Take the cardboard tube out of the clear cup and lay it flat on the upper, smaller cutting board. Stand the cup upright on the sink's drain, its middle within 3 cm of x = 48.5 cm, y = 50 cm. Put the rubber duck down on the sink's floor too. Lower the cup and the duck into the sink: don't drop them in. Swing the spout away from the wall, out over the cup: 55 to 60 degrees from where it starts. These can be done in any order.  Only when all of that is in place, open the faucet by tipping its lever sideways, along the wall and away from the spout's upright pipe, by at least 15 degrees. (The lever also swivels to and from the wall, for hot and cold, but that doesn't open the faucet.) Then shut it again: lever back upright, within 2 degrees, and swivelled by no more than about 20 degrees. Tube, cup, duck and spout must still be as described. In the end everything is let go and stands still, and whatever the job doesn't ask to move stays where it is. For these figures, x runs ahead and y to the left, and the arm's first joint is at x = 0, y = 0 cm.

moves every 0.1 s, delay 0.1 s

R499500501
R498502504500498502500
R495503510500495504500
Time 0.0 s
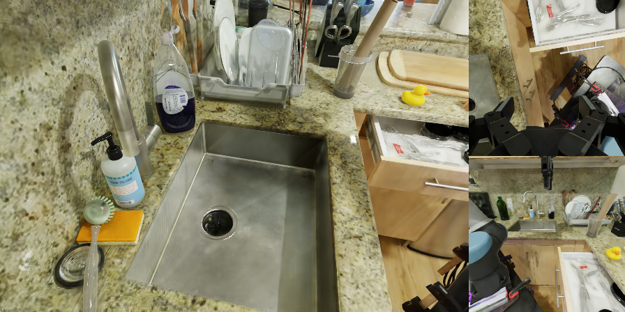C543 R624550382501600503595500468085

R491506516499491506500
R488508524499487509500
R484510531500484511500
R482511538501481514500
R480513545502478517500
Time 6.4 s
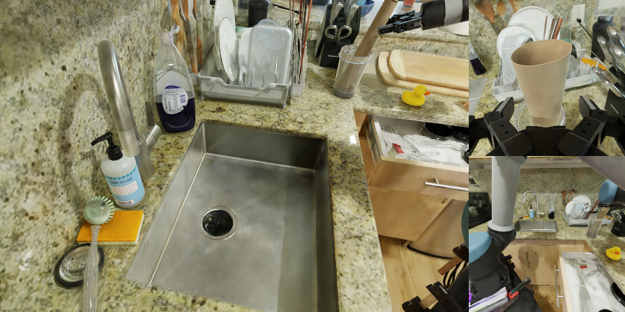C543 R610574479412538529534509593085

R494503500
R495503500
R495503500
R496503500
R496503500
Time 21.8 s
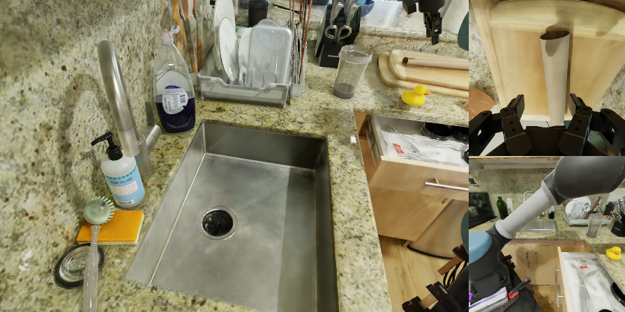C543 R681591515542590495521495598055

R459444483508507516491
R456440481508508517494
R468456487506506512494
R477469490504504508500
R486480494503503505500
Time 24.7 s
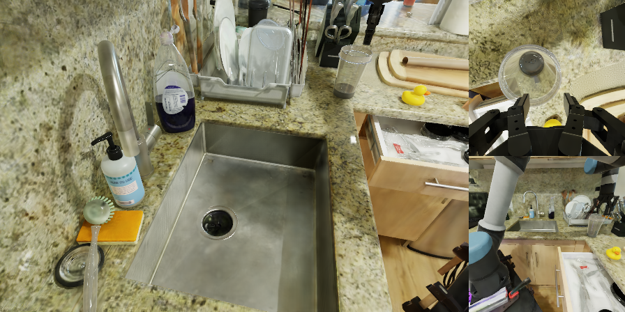C543 R603584475508599509541489591046

R464512462500502504500
R479507477
R489503488
R495501494
R498501497
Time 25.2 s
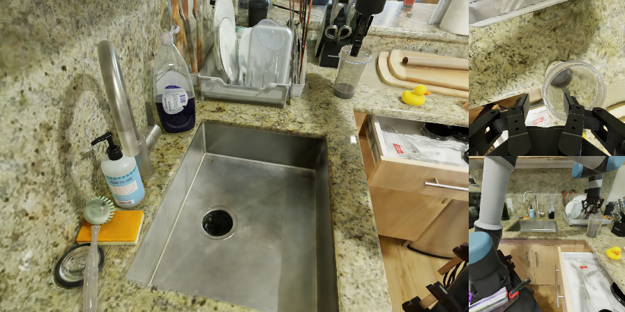C543 R594587466505599509542490590046

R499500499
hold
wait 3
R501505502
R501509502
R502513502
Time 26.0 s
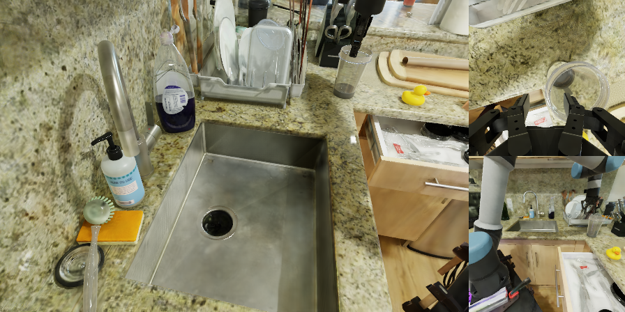C543 R594587465504600509543490590046

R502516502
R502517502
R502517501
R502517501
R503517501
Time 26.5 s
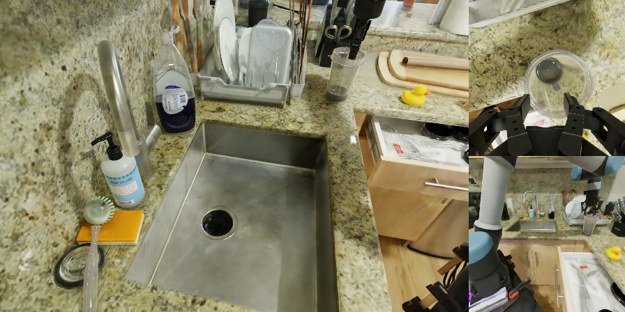C543 R594590466504599510543490590046

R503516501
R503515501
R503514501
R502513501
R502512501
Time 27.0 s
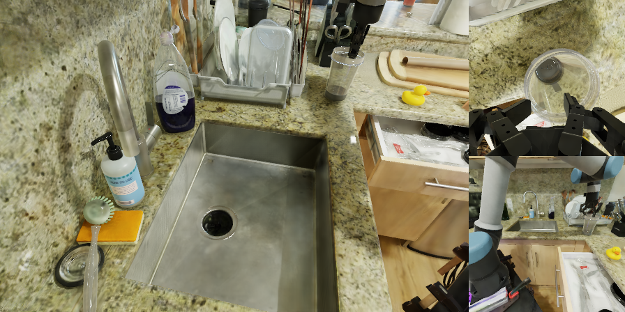C543 R594593466504599509543490590046

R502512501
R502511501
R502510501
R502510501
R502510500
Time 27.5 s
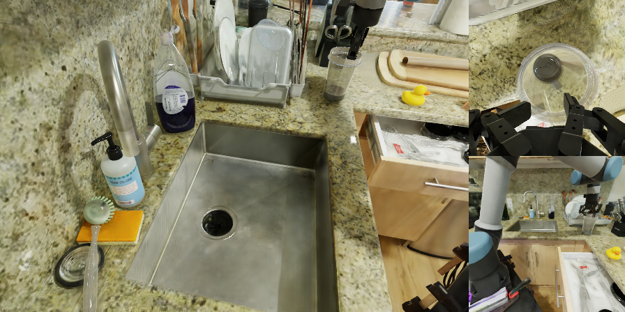C543 R594595466504599509543490590046

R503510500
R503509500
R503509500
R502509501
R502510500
